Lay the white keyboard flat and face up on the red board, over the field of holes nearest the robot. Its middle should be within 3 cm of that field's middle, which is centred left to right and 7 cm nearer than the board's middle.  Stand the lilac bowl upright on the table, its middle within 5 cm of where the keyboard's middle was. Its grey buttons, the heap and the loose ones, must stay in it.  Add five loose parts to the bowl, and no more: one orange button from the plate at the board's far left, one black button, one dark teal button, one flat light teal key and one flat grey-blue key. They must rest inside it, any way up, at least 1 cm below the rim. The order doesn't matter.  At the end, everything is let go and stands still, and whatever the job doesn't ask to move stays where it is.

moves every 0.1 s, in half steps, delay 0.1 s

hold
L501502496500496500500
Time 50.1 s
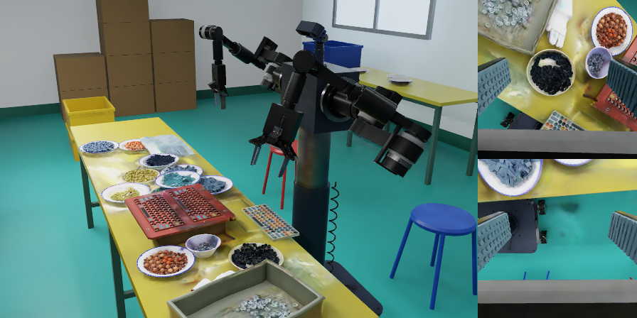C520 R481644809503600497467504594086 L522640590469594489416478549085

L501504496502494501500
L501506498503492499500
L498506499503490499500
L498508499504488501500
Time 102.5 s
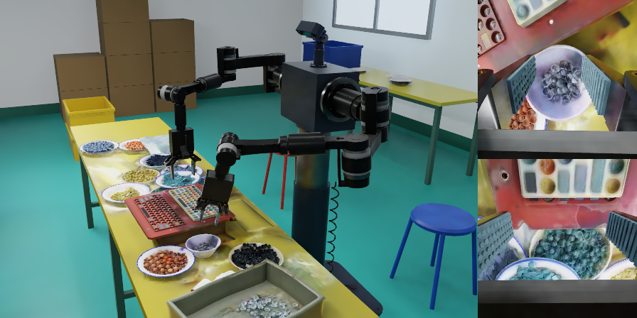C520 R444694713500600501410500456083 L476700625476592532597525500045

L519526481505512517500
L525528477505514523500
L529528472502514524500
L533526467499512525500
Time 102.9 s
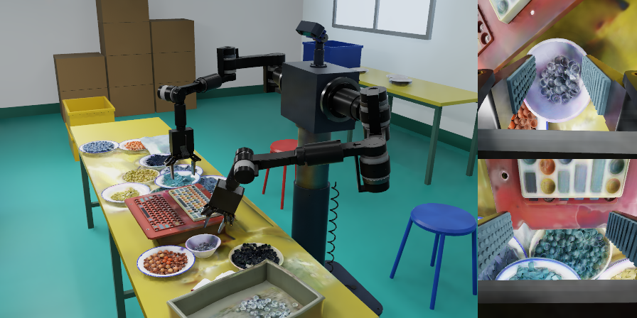C520 R444694713500600501410500456083 L480705621466586537591540491045

L536520466498510525500
L536516466496508522500
L530512468493506519500
L524508475493502514500
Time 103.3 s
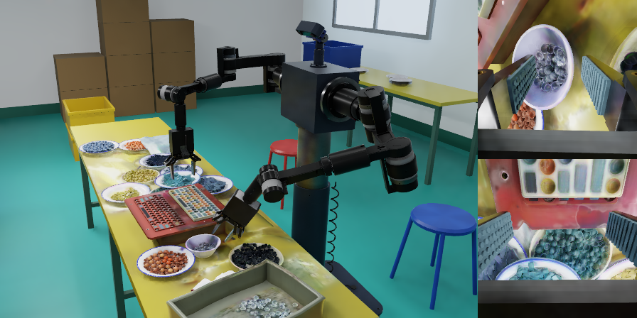C520 R444694713500600501410500456083 L487709615453580537581556481045

L514504484497500509500
L506502494
hold
hold
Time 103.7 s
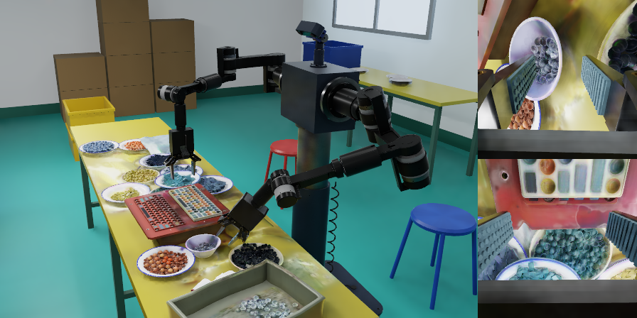C520 R444694713500600501410500456083 L489709613451579537579558481045

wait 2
L496506501501500498488
L493512502501500498488
L492514504500500500493
L494512504
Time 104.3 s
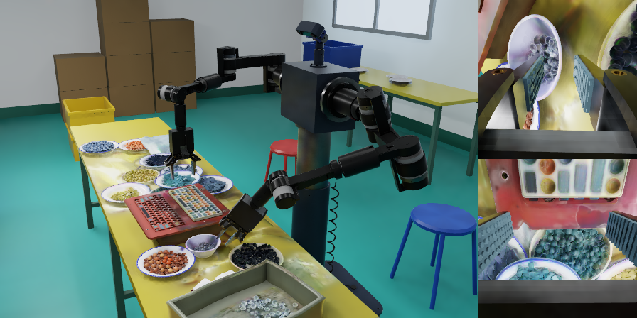C520 R444694713500600501410500456083 L487711614451579537580558482031

L495510502
L495510502
L495508502
L497506503500502500494
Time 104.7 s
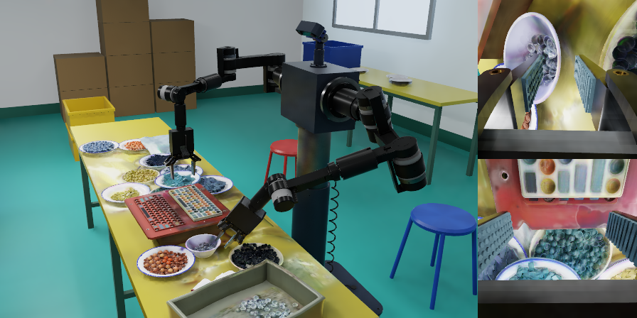C520 R444694713500600501410500456083 L486713614451579537580558482032

L497506503500502500494
L497506503500500500495
L497506503
L497506503
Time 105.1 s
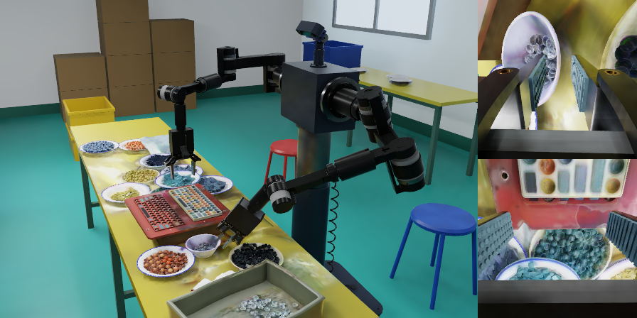C520 R444694713500600501410500456083 L486715614451579537579558481025

L497504503
L497504503
L497504501
L497502501
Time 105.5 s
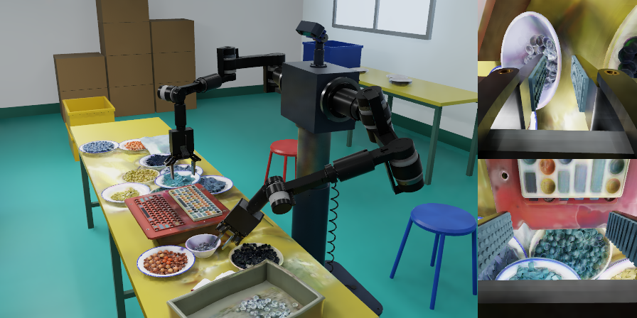C520 R444694713500600501410500456083 L485715615451579537579558481025

L497504501500500500490
L497504501500500500490
L497504503500500500494
L497504503
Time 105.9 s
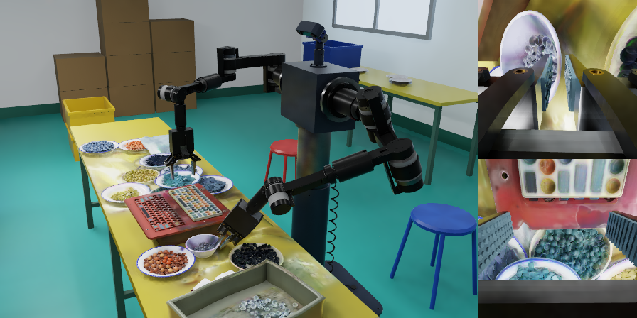C520 R444694713500600501410500456083 L485716615451579537579558481013

L499504502
L499504502
L497504501
L497504501
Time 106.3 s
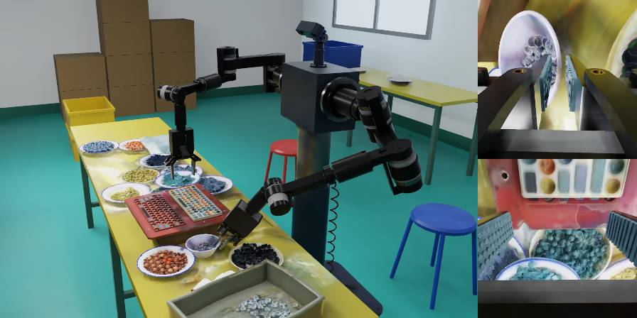C520 R444694713500600501410500456083 L484717616451579537579558481013

hold
hold
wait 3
L500500500500500500495
L500500500500500500495
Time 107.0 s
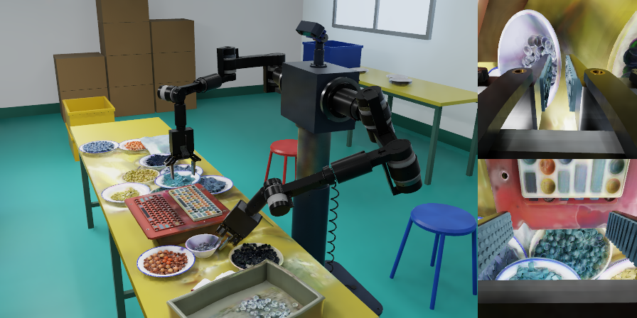C520 R444694713500600501410500456083 L484717616451579537579558481009

L499498502500500500495
L500500500500500500495
L500500500500500500495
hold
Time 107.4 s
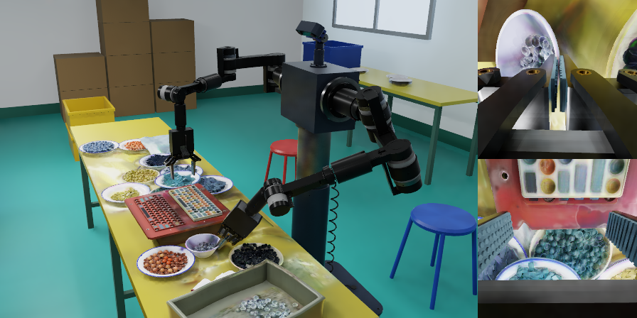C520 R444694713500600501410500456083 L484717616452579537579558481002

hold
hold
L500500500500500500507
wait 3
L500496500500500500490
L500490500
L505490491
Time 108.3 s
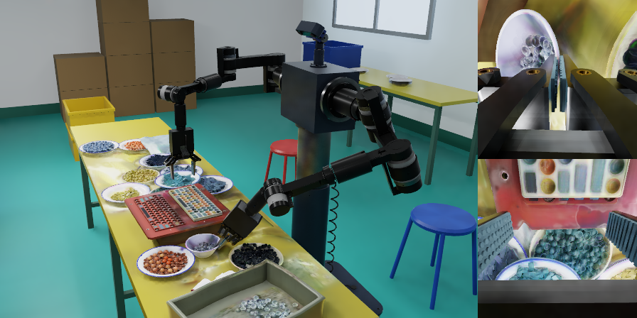C520 R444694713500600501410500456083 L484717616452579537580558481002

L510492483
L507496487
L506498489
L509496486
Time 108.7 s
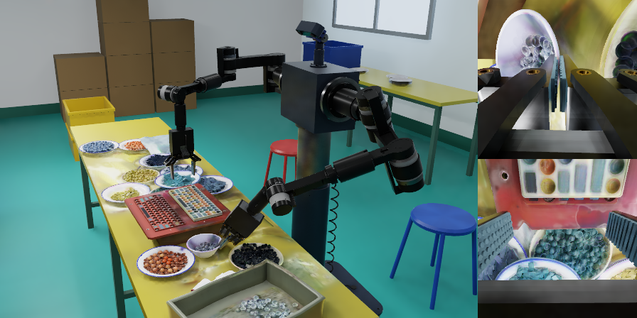C520 R444694713500600501410500456083 L486716613452579537580557481002

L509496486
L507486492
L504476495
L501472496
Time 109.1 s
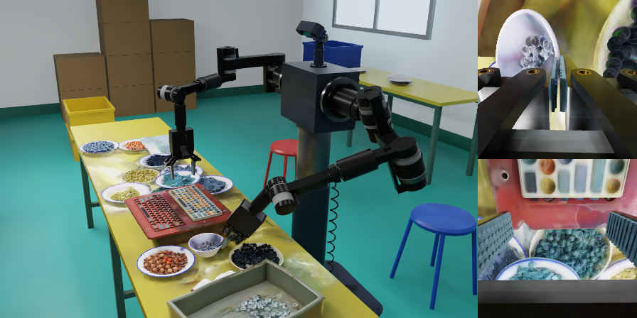C520 R444694713500600501410500456083 L487712611452579537580558481001

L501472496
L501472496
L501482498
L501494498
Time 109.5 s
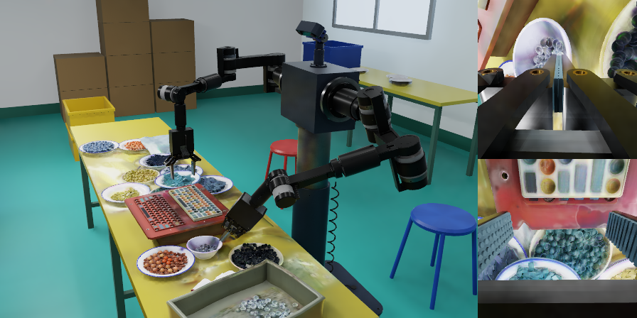C520 R444694713500600501410500456083 L487707611452579537579558481000

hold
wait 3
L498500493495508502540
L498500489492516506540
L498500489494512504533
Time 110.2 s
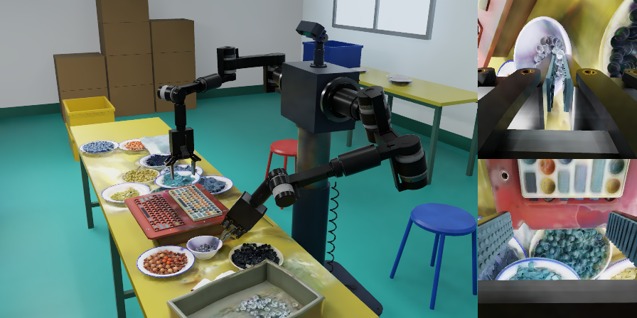C520 R444694713500600501410500456083 L488707609452580537577558473033

L497502490495510502513
L497504490493512502500
L499502491493512502500
L500500494495508502500
